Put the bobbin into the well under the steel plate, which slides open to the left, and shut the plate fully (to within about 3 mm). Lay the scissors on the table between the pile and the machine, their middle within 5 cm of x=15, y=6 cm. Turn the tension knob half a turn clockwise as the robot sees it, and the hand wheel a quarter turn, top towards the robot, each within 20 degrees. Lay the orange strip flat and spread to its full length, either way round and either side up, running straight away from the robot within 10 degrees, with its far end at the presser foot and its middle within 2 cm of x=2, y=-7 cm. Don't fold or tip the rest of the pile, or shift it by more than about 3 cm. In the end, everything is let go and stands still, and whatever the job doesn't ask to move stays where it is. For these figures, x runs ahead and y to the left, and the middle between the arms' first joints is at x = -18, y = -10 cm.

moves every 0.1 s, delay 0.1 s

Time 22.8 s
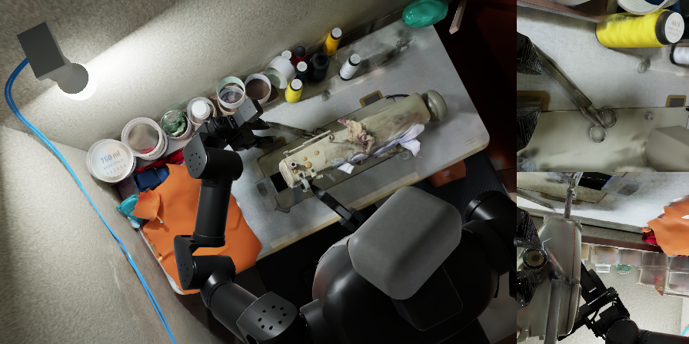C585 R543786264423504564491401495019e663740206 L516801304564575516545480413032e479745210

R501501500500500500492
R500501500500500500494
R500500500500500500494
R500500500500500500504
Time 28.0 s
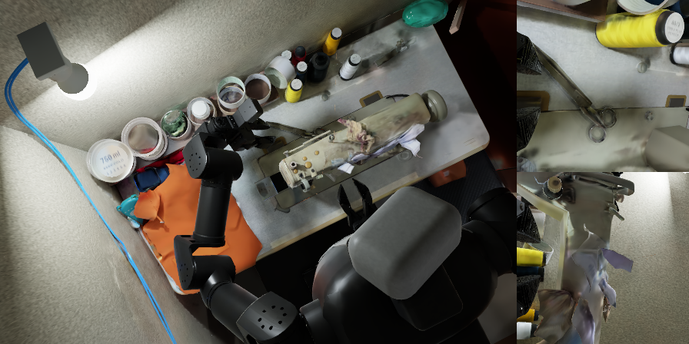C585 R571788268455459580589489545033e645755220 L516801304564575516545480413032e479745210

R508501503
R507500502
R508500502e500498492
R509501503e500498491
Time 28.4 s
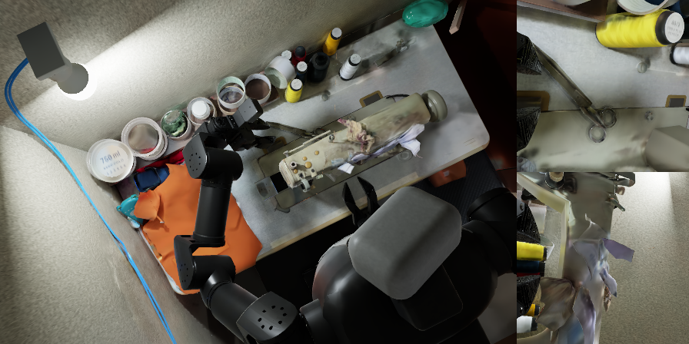C585 R573788269455459579589489545033e647754220 L516801304564575516545480413032e479745210

R509502504
R507501503
R506501501
R507501502
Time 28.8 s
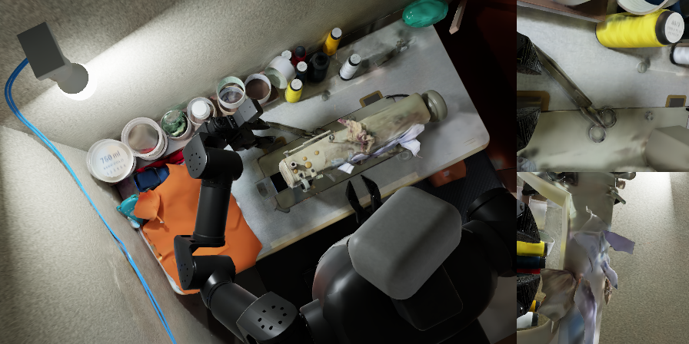C585 R575788270455459580589489545033e647754218 L516801304564575516545480413032e479745210

R505501501
R503501500e498499494
Re497499493
R502501501
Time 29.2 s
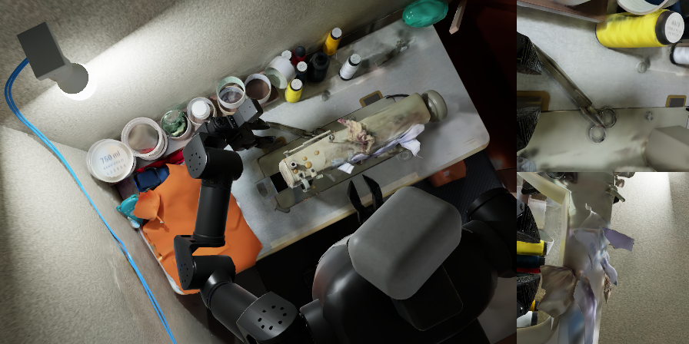C585 R576788270455459579589489545033e647754218 L516801304564575516545480413032e479745210

hold
hold
hold
hold
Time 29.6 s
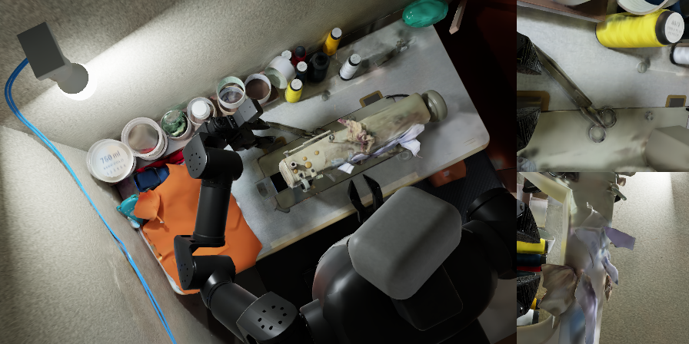C585 R577788270455460580589489544033e647753217 L516801304564575516545480413032e479745211

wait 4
L505500502e501500501
L518499507501501498500e502499507
L536498513502504495500e505497515
L551498516502505494500e507494522
L563497517502506494500e509491528
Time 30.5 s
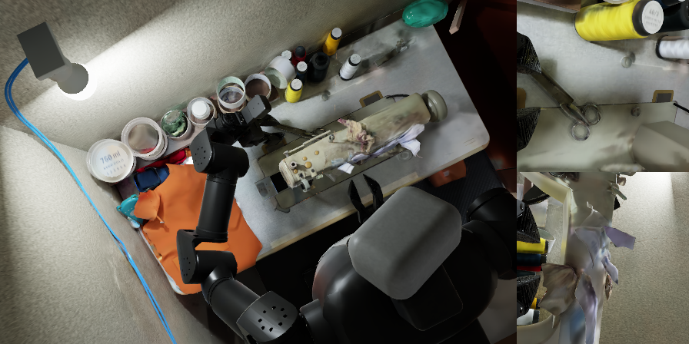C585 R577788270455460580589489544033e647753217 L527800308568572516542480411032e480744214

L569498515501506495500e511488532
L570500513500506496500e513485535
L566503510499505497500e514482536
L558507507498503500500e514480535
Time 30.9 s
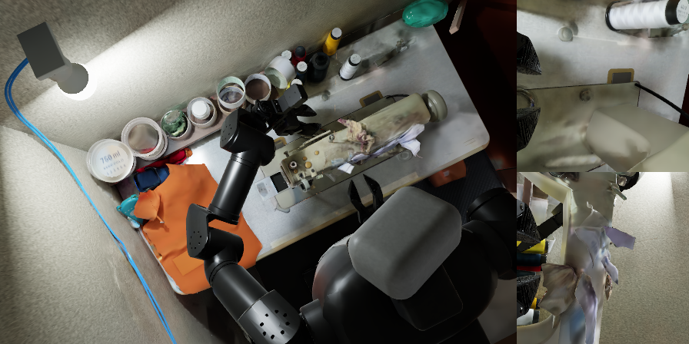C585 R577788270455460580589489544033e647753217 L555799314575565512534478409032e485739227

L546512505498501503500e514478533
L535515505498500505500e514478530
L522517506498499507500e513478527
L512516507499498508500e512480522
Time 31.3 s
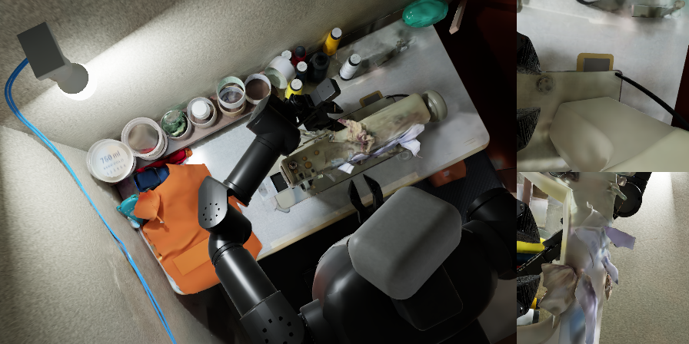C585 R577788270455460580589489544033e647753217 L574804317572568510535475410032e490730240

L504515507500497508500e509482517
L499512506500497506500e507486513
L497508505500499504500e505492508
L497503503e503497503
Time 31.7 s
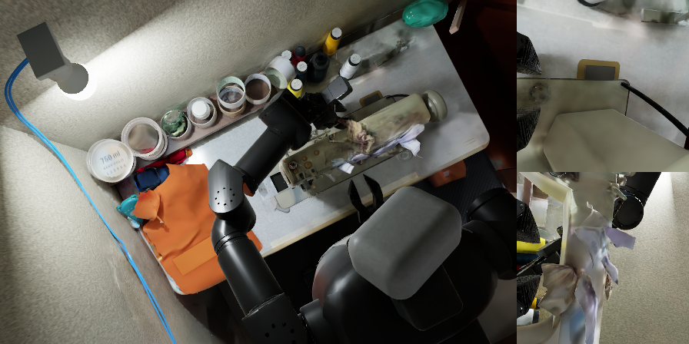C585 R577788270455460580589489544033e647753217 L575809320566574512541478411032e493725245

hold
hold
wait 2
L504504498
L509508496
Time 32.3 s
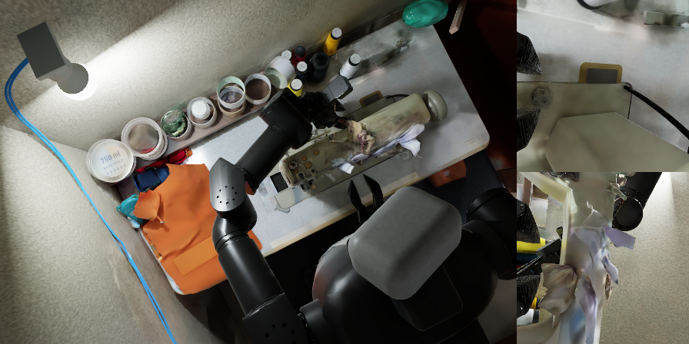C585 R577788270455460580589489544033e647753217 L575809320566574512541478411032e495725246

L512511495
L511511496
L508510498
L507510499
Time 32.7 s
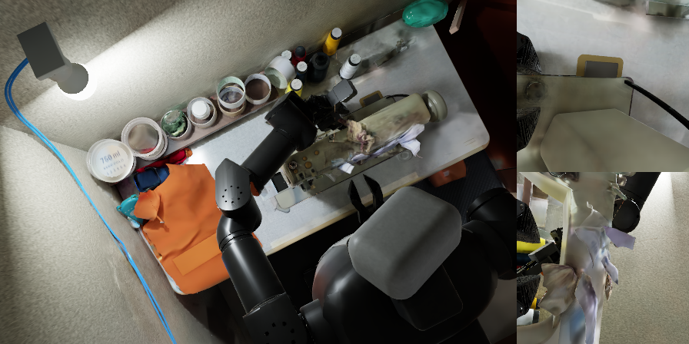C585 R577788270455460580589489544033e647753217 L579813318566574512540478411032e497726246

L504507500500500500494
L502503500500500500494
L500501500500500500488
L500500500500500500488
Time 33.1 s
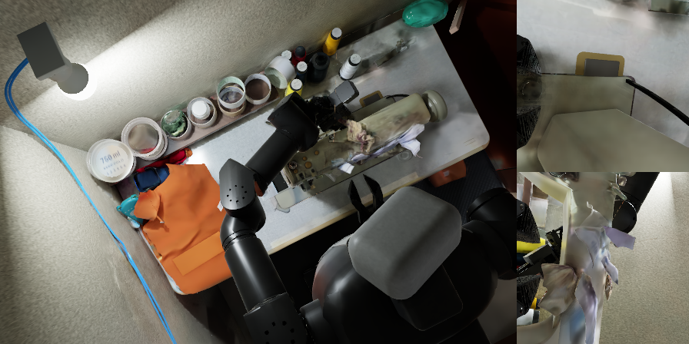C585 R577788270455460580589489544033e647753217 L580815318566574512541478411026e499727246

L500500500500500500488
L500500500500500500488
L500500500500500500489
L500500500500500500494
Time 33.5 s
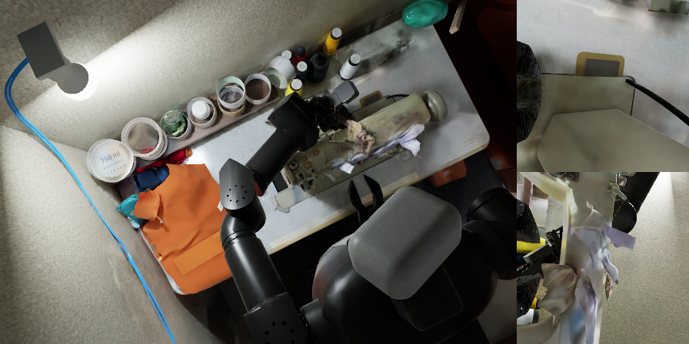C585 R577788270455460580589489544033e647753217 L580815318566574512541478411019e499727246

L500500500500500500494
L496494501500500500494
L491488502500500500504
L489485504
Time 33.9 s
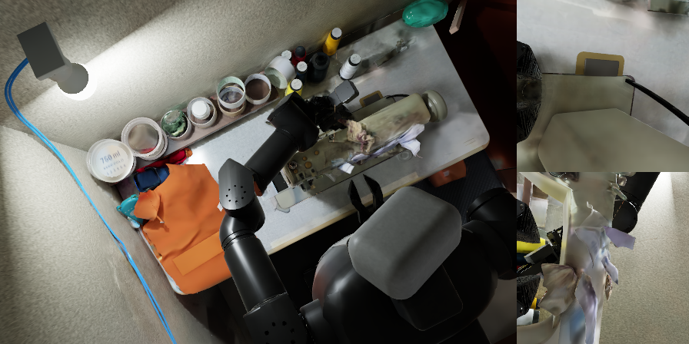C585 R577788270455460580589489544033e647753217 L579813318566574512540478411019e498727246

L489485504
L494491502
L497496501
hold
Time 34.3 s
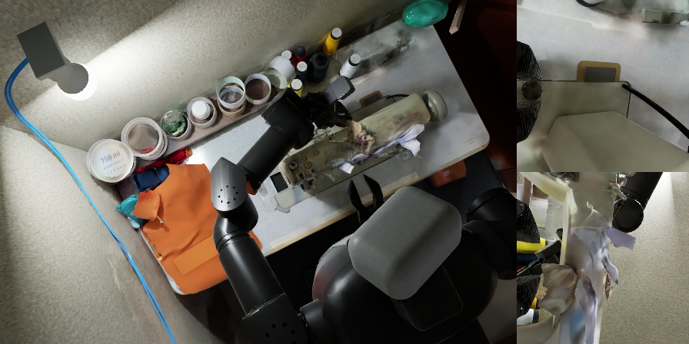C585 R577788270455460580589489544033e647753217 L576809320566574512540479411019e494725246

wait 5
L500499499e499502499
L501496497500501497500e497506495
L500492494500502494500e493512489
L495489493501502493500e490517483
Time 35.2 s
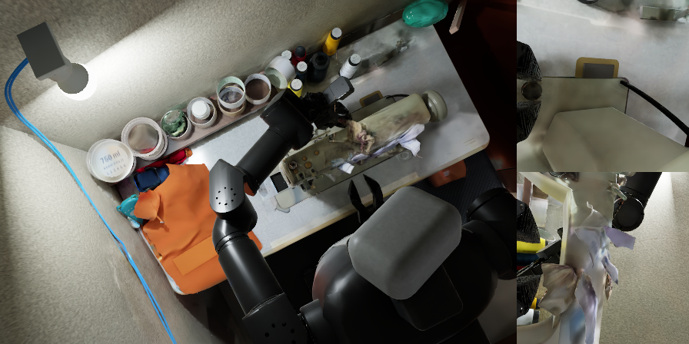C585 R577788270455460580589489544033e647753217 L576807318569572510538477410019e493727243

L488485493501502492500e488520478
L478485493502502492500e486522473
L465487494502500494500e485524468
L452490493502499497500e484524464
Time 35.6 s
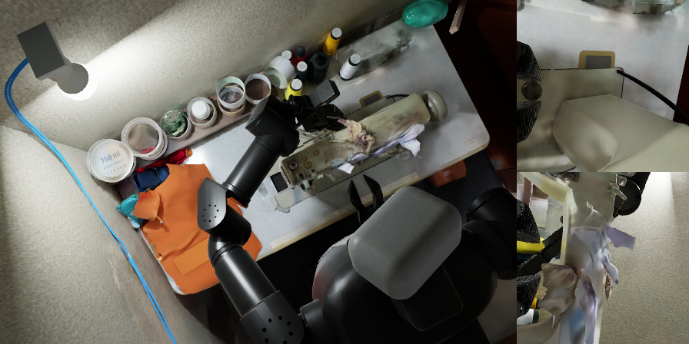C585 R577788270455460580589489544033e647753217 L567802315575565509532476408019e487735233

L440494491502497499500e484522461
L430499488502495502500e484519459
L424503483501494504500e485516458
L423504480499494506500e487513461
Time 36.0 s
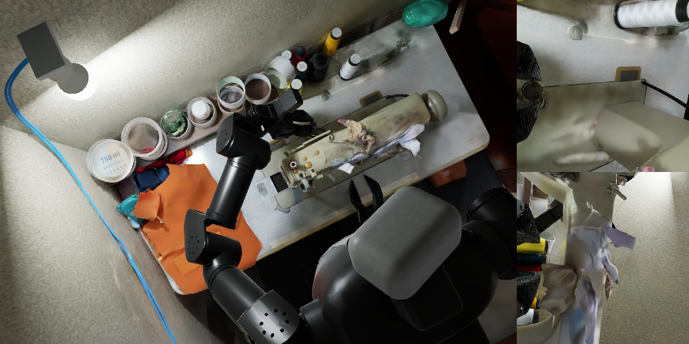C585 R577788270455460580589489544033e647753217 L540801309573567513536479409019e482742219

L427505478498494507500e489509465
L437503478499495507500e491506470
L452503481499495506500e493504476
L471501488499497504500e496502486
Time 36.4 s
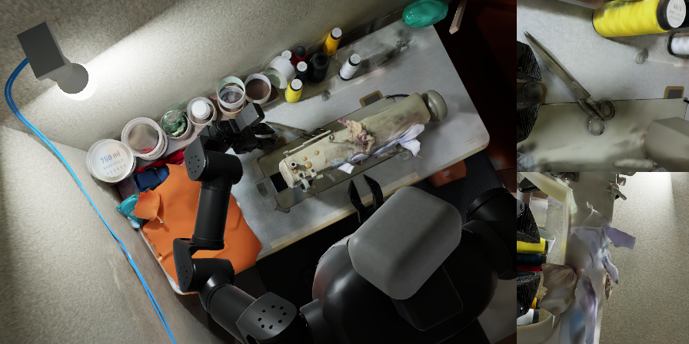C585 R577788270455460580589489544033e647753217 L515803301565574516544481412019e478745207

L489501495e499501495
L497500499
L499501500
hold
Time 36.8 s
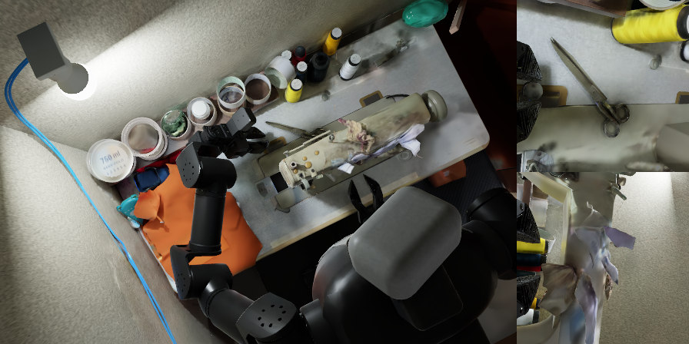C585 R577788270455460580589489544033e647753217 L512803299564575516545481413019e477746202

hold
L497504490501494501500
L495506480502488501500
L495509469502484501500
L496508467503482501500
L503508464503483500500
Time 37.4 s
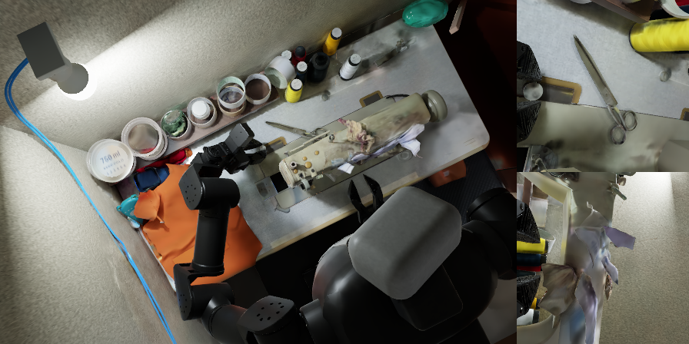C585 R577788270455460580589489544033e647753217 L510806290556576532563486424019e480749187

L510507463503484500500
L510505472501489500500
L516504474501491500500
L519504475503490501500
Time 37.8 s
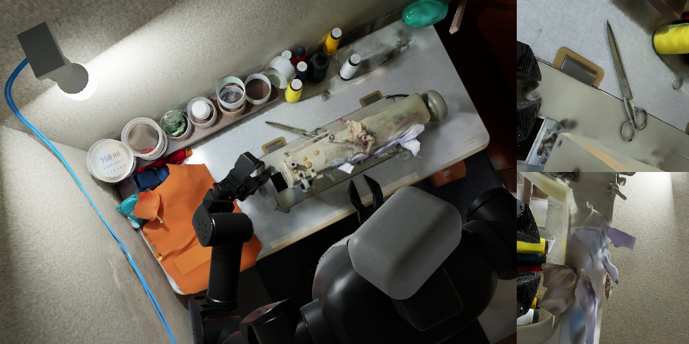C585 R577788270455460580589489544033e647753217 L513808279548575545576489436019e489752168

L524505471502491500500
L520506476501492500500
L517508481501493500500
L512513491500496499500
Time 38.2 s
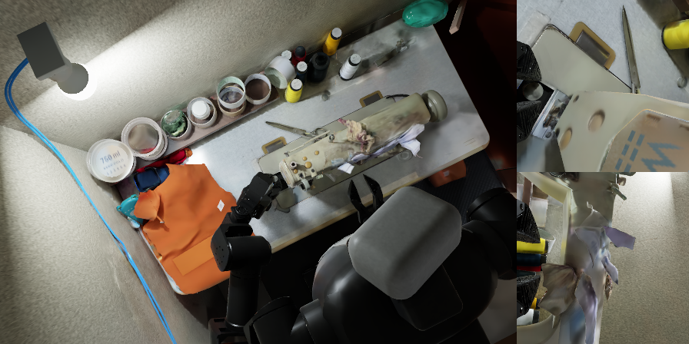C585 R577788270455460580589489544033e647753217 L520810270542575551583491444019e498752157

L507515499
L502511502
L502504501500500500514
L501500501501500500509
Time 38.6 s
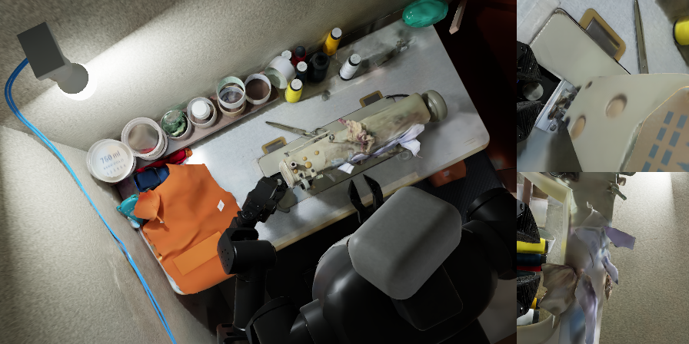C585 R577788270455460580589489544033e647753217 L522815269542574552584490446021e501752154

L500499501501500500506
hold
hold
hold
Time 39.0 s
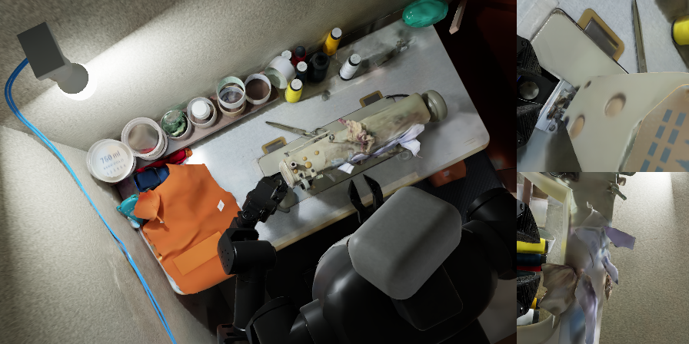C585 R577788270455460580589489544033e647753217 L522815269542574552584491446027e501752154

L499494498
L497487496
L496484495
L496484495
L498491497
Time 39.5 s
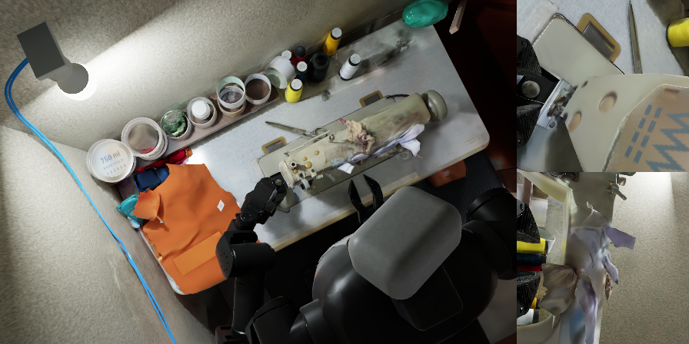C585 R577788270455460580589489544033e647753217 L521809268542574553584490446027e501751153

L499496499
hold
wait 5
L493503497500501503494
L485507495501501505494
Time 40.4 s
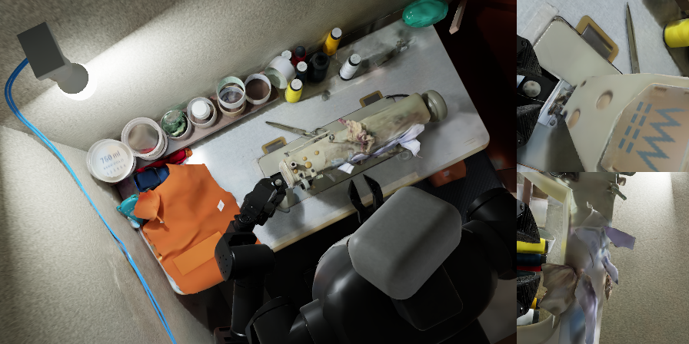C585 R577788270455460580589489544033e647753217 L520809267542574552584491446027e500750152

L480510494502501507488
L479512493501501507488
L486512495501500504488
L491512498501500502491
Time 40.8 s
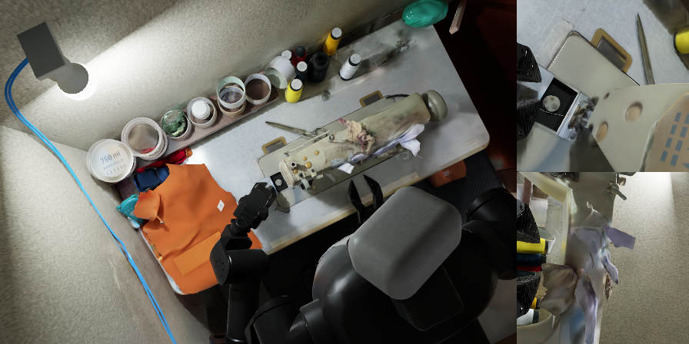C585 R577788270455460580589489544033e647753217 L513812265536576554583500445012e498748149

L497513498500500501493
L499512500500500501494
L508508503500500500495
L514504506
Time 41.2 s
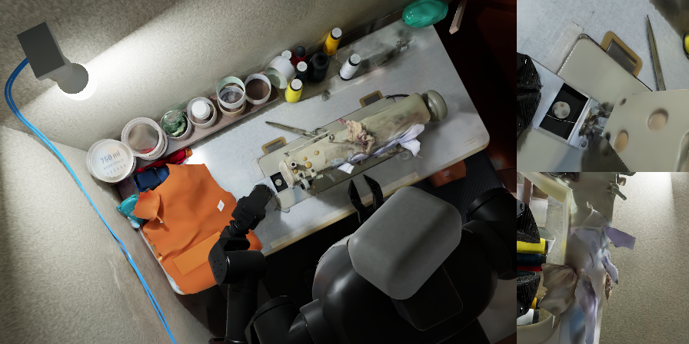C585 R577788270455460580589489544033e647753217 L513816266536576554583501444000e499748149

L517504507
L518504507
L515504505
L512504503
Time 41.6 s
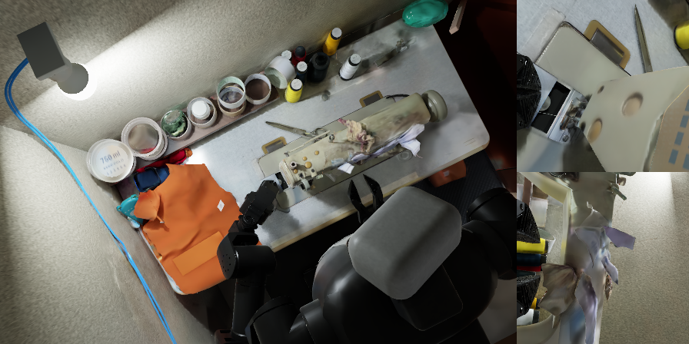C585 R577788270455460580589489544033e647753217 L519816269536576555583501444000e501750152

L511504502
L511503502
L504494499
L499485496
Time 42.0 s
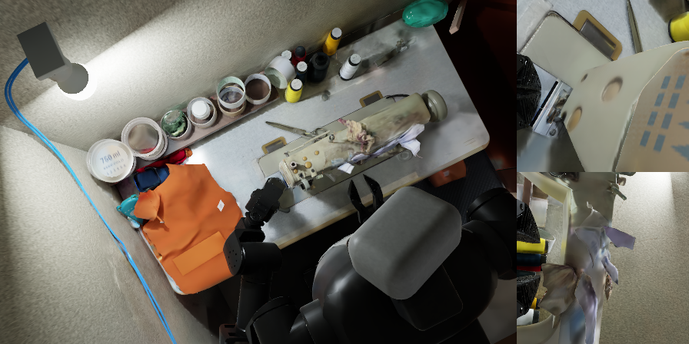C585 R577788270455460580589489544033e647753217 L523815269536576554583499445000e503751152

L487481491502493501506
L478485486505487501506
L475492479505484500507
L473494477505482499507
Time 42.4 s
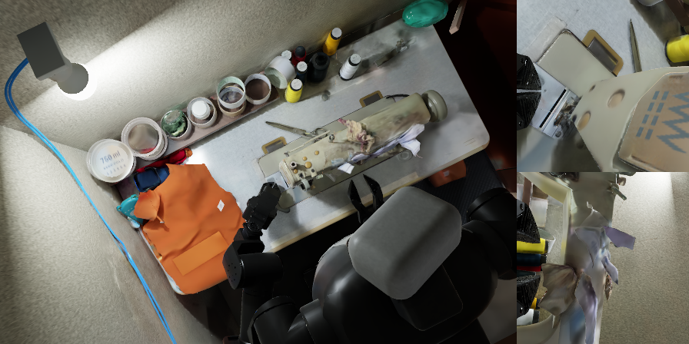C585 R577788270455460580589489544033e647753217 L517809266529574561589503455001e507748146

L473496474505481499508
L473498472505481499506
L475500470505482499511
L475502468505482500509e524468473
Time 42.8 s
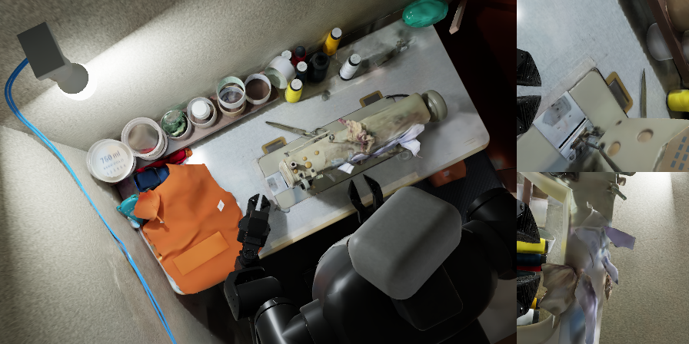C585 R577788270455460580589489544033e647753217 L505807255511567574598504482010e522737131

L484504477502489500506e503477481
L485504475501490500512
L480498475504486500511
L485502476502489499508e504479487
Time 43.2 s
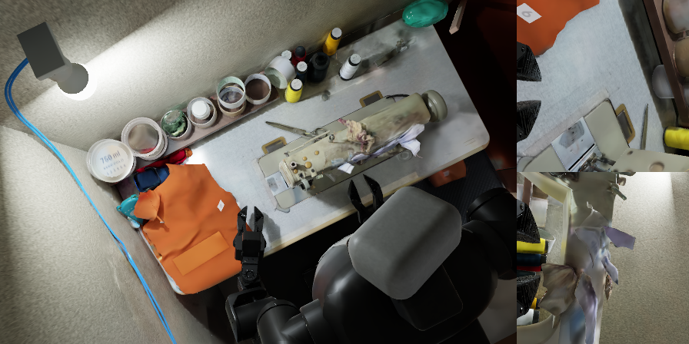C585 R577788270455460580589489544033e647753217 L499806248499563578600505498020e528729125

L485501477502488499508e498479487
L481497474503485500506
L480500467503482500505
L480499469504483500500e512479492
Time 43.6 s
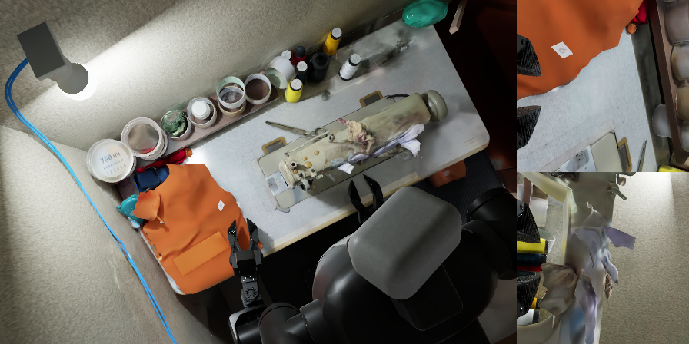C585 R577788270455460580589489544033e647753217 L492805238483559579598503518030e533720120

L488501479502489500500e493485491
L492502482501492500500
L492500484502491499500
L491501482502490499500e495490495
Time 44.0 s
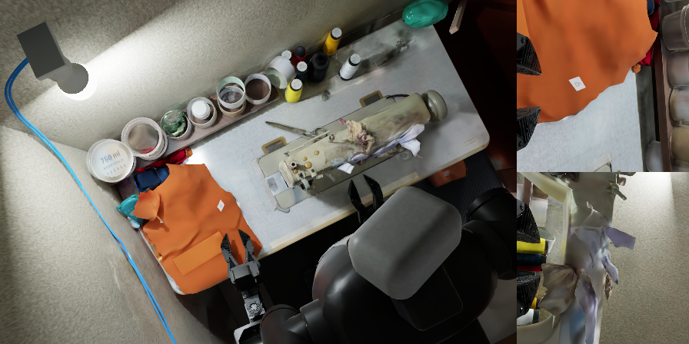C585 R577788270455460580589489544033e647753217 L486805229469556577593502536031e535714118

L491500486502492500500e486491493
L497502489501495500500
L497501491501496500500
L497500493501496500500e484495495
